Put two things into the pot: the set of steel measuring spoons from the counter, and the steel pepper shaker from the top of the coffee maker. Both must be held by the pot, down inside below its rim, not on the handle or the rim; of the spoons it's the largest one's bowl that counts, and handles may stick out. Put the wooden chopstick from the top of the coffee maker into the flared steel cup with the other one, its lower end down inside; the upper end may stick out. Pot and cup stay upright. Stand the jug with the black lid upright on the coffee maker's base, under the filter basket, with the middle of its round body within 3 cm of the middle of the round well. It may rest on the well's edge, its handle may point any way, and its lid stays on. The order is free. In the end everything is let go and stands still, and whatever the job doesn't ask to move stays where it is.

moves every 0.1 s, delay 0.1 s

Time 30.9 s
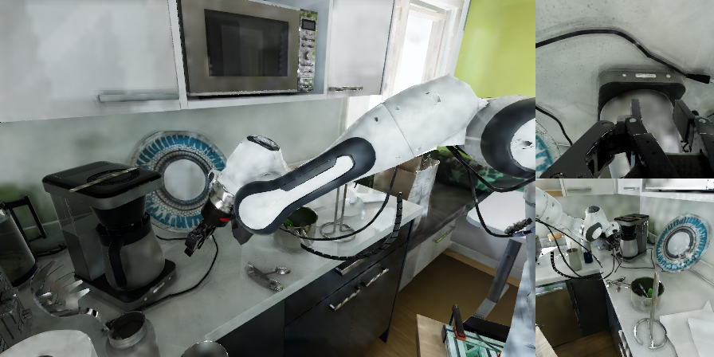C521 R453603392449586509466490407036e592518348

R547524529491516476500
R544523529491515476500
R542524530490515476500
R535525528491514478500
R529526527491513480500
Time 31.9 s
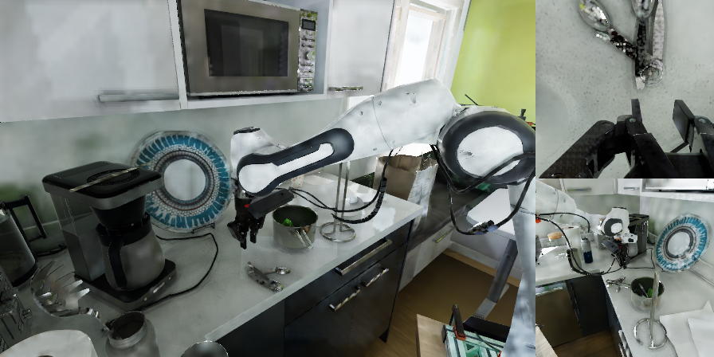C521 R485617416499600502432500427036e588522356

R493505492498498498500
R493505492
R493505492
R493505492
R494504494
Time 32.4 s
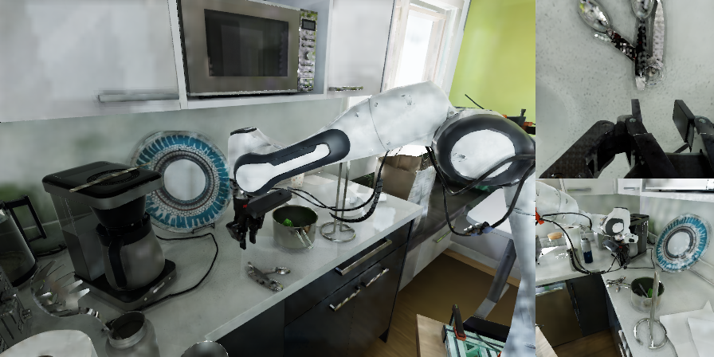C521 R484617416500600501432501427036e586524357

R497502496
R499500499
hold
hold
hold
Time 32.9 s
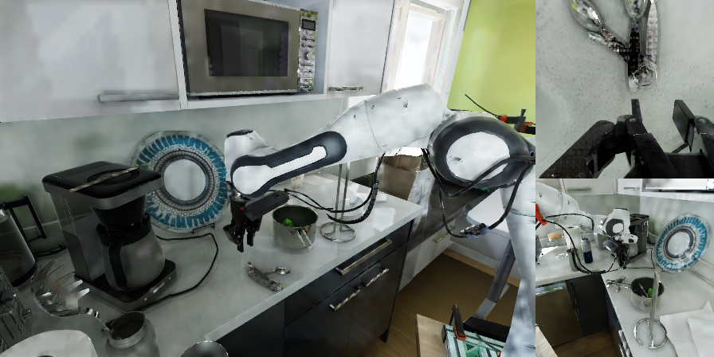C521 R483618414501600500433501426036e585525357

hold
hold
R503511500500500500520
R505523500500501500520
R507535500500501500517
R507542501500501501508
